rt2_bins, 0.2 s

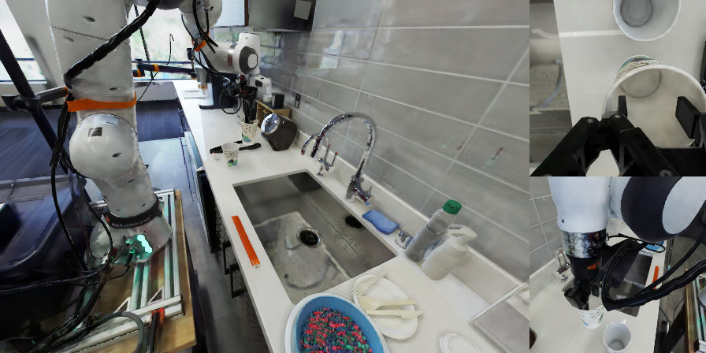R 451 369 407, 0 2 -100, 1 100 2, 51. Camera 159 -518 746, 33 75 -57, 93 -37 5

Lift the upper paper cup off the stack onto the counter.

0 135 127 109 128 128 128 105
